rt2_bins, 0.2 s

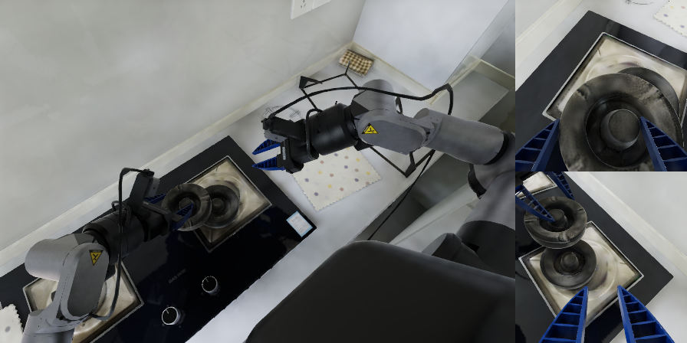R 414 -218 181, 54 56 -63, 78 -61 12, 30. L 485 -2 98, 27 -71 -65, -87 -46 14, 80. Camera 138 11 741, 39 -32 -87, -63 -77 0

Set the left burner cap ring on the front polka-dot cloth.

0 124 142 131 127 129 136 178 128 109 129 128 129 123 157
